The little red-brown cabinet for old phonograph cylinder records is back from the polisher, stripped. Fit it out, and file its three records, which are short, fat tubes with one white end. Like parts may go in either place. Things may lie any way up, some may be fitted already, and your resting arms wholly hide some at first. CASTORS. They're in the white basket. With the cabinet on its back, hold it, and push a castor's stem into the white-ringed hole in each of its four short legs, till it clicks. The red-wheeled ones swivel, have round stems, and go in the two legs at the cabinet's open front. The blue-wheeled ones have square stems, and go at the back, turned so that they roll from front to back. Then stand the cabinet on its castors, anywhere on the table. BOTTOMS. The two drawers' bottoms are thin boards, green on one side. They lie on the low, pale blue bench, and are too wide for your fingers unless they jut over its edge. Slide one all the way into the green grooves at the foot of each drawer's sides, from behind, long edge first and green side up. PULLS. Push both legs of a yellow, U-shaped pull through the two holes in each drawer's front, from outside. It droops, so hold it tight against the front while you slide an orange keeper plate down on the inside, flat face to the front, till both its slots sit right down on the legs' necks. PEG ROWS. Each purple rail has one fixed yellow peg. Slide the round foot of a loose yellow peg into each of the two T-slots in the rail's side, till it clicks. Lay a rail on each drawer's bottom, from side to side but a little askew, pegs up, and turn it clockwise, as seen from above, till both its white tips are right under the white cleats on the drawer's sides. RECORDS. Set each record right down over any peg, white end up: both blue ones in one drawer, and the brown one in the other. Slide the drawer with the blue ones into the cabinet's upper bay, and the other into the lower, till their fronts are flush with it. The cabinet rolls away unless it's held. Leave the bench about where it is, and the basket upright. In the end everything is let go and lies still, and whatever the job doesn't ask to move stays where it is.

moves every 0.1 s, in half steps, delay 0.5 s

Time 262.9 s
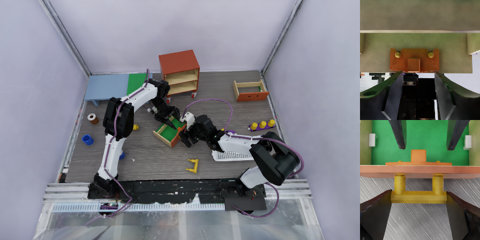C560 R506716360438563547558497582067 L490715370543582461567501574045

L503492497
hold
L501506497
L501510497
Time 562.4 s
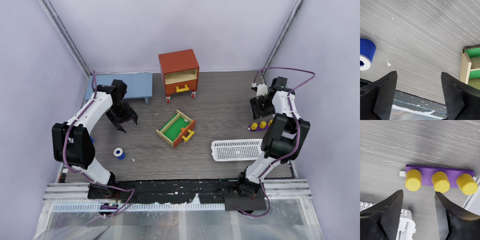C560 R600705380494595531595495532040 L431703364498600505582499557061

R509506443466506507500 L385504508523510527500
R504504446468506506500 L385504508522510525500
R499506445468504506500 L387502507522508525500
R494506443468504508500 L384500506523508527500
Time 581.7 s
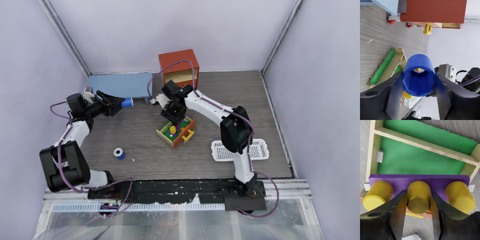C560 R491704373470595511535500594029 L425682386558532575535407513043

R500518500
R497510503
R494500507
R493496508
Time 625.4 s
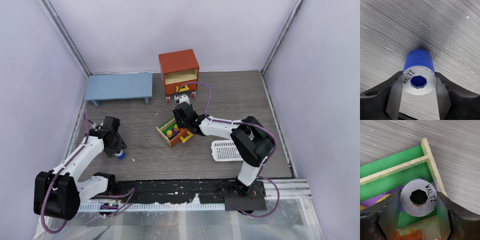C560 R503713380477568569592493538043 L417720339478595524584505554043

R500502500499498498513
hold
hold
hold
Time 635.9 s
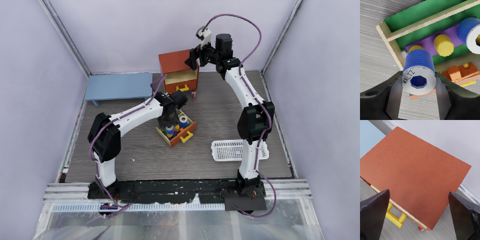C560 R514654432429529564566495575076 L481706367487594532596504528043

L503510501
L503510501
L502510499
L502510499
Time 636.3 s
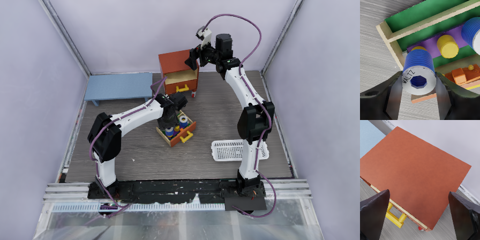C560 R514654432429529564566495575076 L481708366487594531596504528043

L500508500
L500508500
L500508500
L500508500
L500504500
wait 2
L503508503
L504516505502500499490
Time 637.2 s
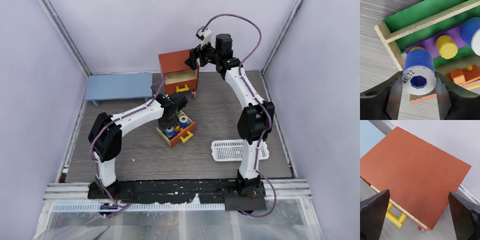C560 R514654432429529564566495575076 L481709366487594531596505528043

L507524506
L504528505501500497490
L503526503
L503524501
L502522499
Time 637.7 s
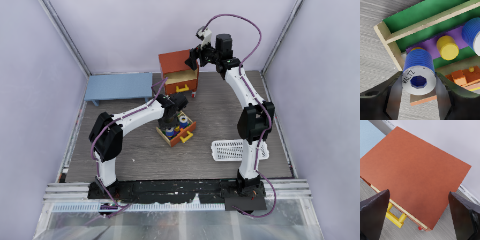C560 R514654432429529564566495575076 L481710366486594531596505528043

L499522498500500500490
L499520498
L499514498
L499512498
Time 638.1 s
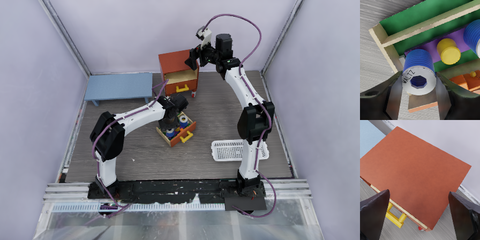C560 R514654432429529564566495575076 L481713367486594531596505528043

L499508498
L499508498
L499508498
L499506498
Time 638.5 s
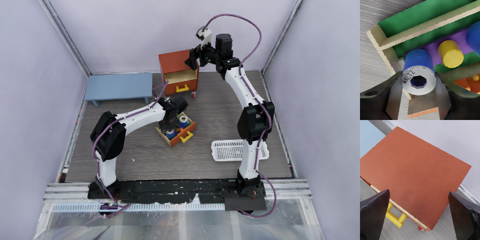C560 R514654432429529564566495575076 L481715366486594531596505528043

L499506498
L499506498
L499506498
L499506498
L499506498
L499506498
L499506498
L503506501
L503508503
L503508501
L503508501
L503508501500500500514
L503506501500500500514
L503508501500500500513
hold
L498494501
L497490499
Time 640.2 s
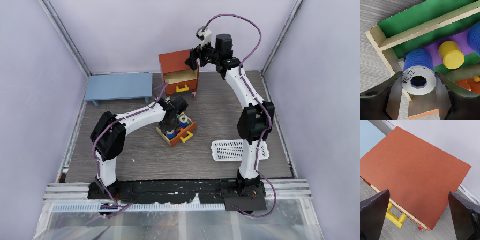C560 R514654432429529564566495575076 L481716366486594531596505528043

L497492499
L494480496
L493468494498500501500
L490458492497500503500
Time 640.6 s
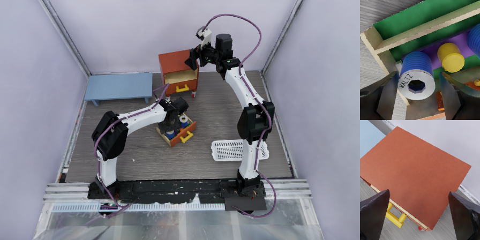C560 R514654432429529564566495575076 L482718367487594531596505528056

L490446492
L492436493
L494428496500500500500
L502412505506502495500
L512394517511504491500
L516402517523514487500
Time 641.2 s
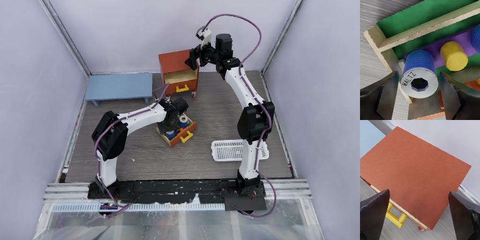C560 R514654432429529564566495575076 L481717366485594529596507528056

L518412511533526485500
L521432508542534485494
L527448512550538484494
L530460517552540483493
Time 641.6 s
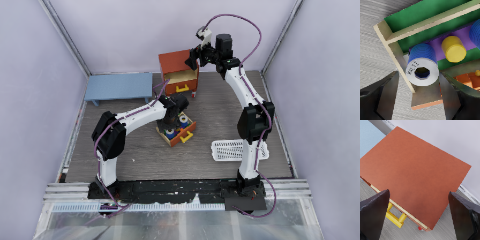C560 R514654432429529564566495575076 L481711366484594528596508528056

L531464521555540482500
L529460520555540482495
L530454517559542480500
L531448515559542480500
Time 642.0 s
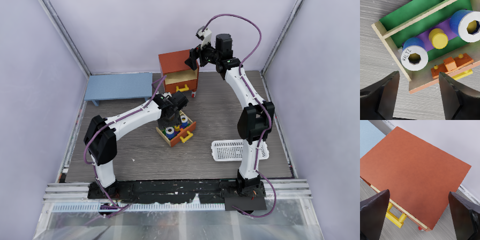C560 R514654432429529564566495575076 L483702365493592539598499518052

L530448513559542480500
L529448511560542482494
L529448511560544482494
L529446506560544482494
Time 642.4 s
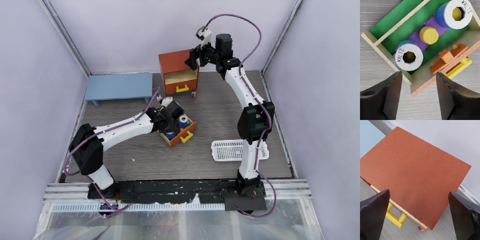C560 R514654432429529564566495575076 L485702362507583555600492498046

L533442505559546480500
L535440500556548479495
L538438496554548480500
L536438492554548480500
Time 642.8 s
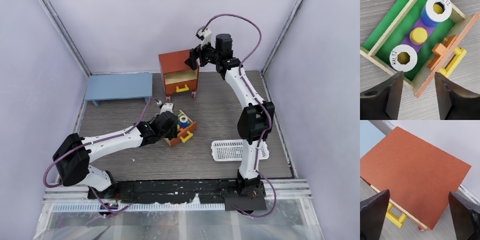C560 R514654432429529564566495575076 L486702359524570567596490476041

L533438491554548480500
L529442487554548480500
L527442486554548478500
L522450490546538479500
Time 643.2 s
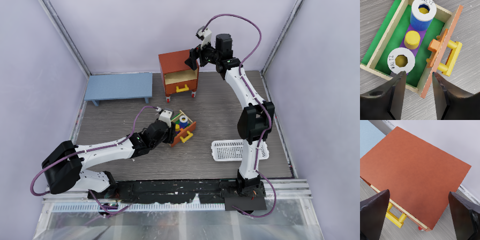C560 R514654432429529564566495575076 L486702357541555573589494455036

L514456498536526482500
L511458504528516483500
L507466506522512486500
L502474505518508487500
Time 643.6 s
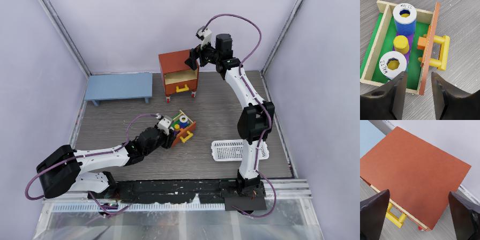C560 R514654432429529564566495575076 L488702353558541571578500437034

L502482504517508488500
L500486504516506491500
L500488504514506492500
L501480508514504492500
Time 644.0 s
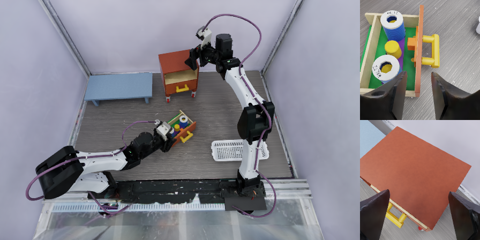C560 R514654432429529564566495575076 L488702350567531567569505428034

L504474509513504490500
L505472511511502491500
L505474511509502491500
L502476510510502493500
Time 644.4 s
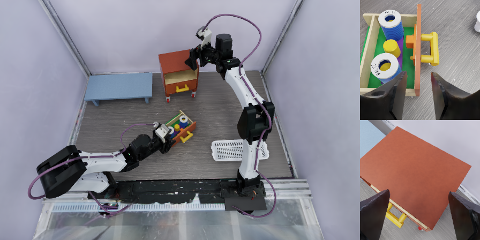C560 R514654432429529564566495575076 L488704349569529566568506426034

L502478510510502493500
L502480510508502494500
L502486505506502495500
L503492501
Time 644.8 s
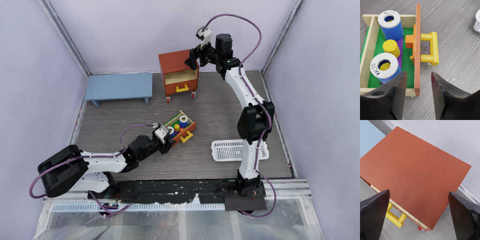C560 R514654432429529564566495575076 L488704349570527566567506426034

hold
hold
L499504498
L499504498
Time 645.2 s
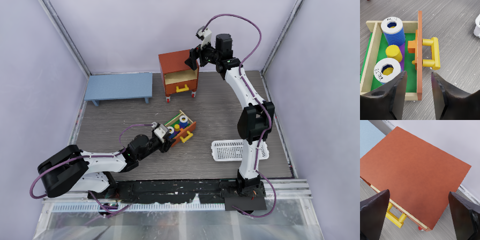C560 R514654432429529564566495575076 L488702350571523566567507426034

L499504498
hold
hold
L508506503499500498500
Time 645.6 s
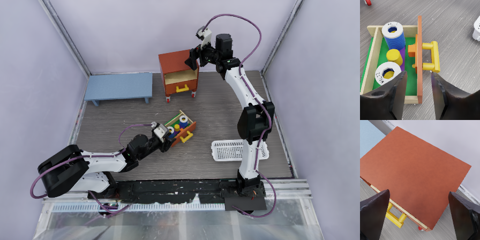C560 R514654432429529564566495575076 L488701350572521566567507426034

L516508506503500497500
L523512512504500494500
L529506515505500491500
L528500518507500490500
L527496521508500490500
L526492519508500490500
L524490515508500490500
L522480514508500490500
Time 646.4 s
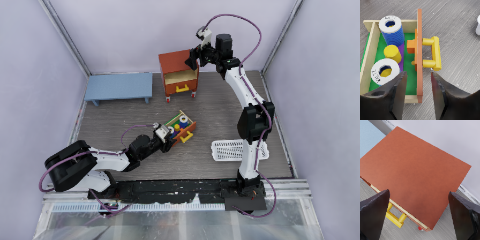C560 R514654432429529564566495575076 L489705351571524566566507426034

L520478511507500490500
L518480510507500490500
L515488509504500494500
L514494507
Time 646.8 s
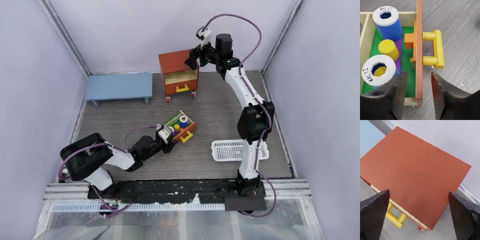C560 R514654432429529564566495575076 L490711352571525566566507426034

L511496506
L511492506
L511488506
L511484504
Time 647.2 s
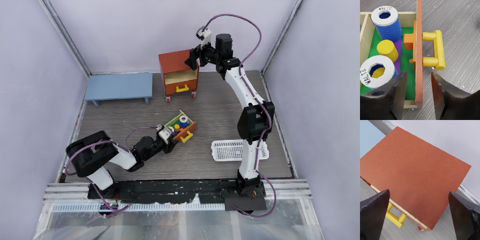C560 R514654432429529564566495575076 L491712352571524566567507426034

L511484504
L511486504
L510486502
L508488503
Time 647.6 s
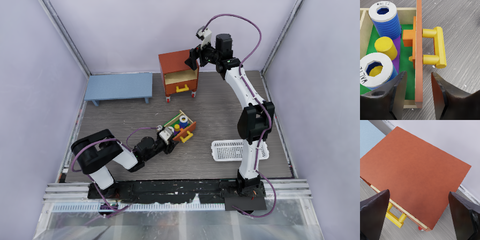C560 R514654432429529564566495575076 L491714353571525566567507426034

L506490504
L507490506
L506490504
L504492505
